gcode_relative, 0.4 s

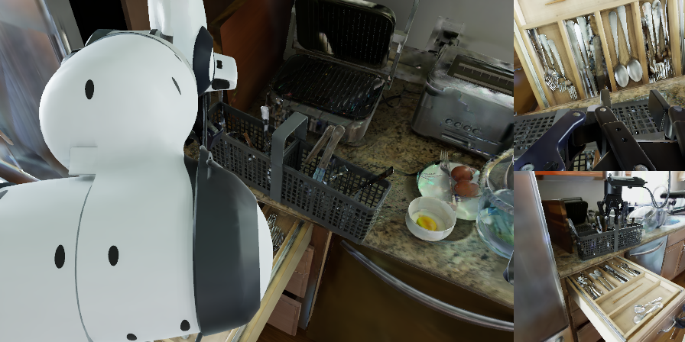R 516 171 230, 3 2 -100, 45 89 3, 40. Camera -51 -112 866, 63 17 -75, 27 -96 0

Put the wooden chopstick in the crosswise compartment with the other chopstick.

G91 G1 X40.0 Y-1.5 Z-2.7 A-7.1 B-8.8 C-12.1 S39.9
